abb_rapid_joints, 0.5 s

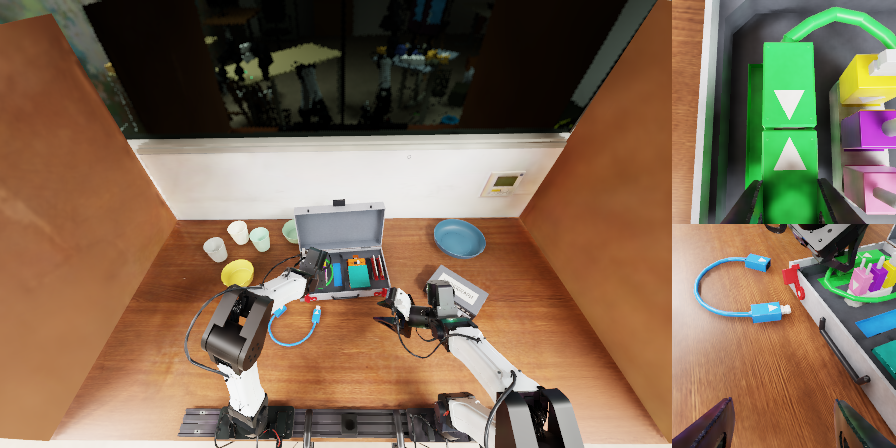R joints 3 68 28 -10 -56 -47, 252 -91 139, 30 85 -43, 95 -32 3, 44. L joints -23 104 61 -14 -16 -22, 417 130 61, 57 5 -82, 8 -100 -1, 24. Camera -75 20 878, 68 2 -74, 1 -100 -2
T_ROB_R: MoveAbsJ [3.5,67.9,28.5,-9.8,-55.8,-46.8], vmax, fine, tool0;
T_ROB_R: g_MoveTo 44.3;
T_ROB_L: MoveAbsJ [-22.7,104.1,61.3,-14.1,-16.2,-21.9], vmax, fine, tool0;
T_ROB_L: g_MoveTo 23.9;

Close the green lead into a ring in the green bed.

T_ROB_R: g_MoveTo 44.6;
T_ROB_L: MoveAbsJ [-21.8,105.5,58.2,-9.7,-15.3,-20.7], vmax, fine, tool0;
T_ROB_L: g_MoveTo 0.0;
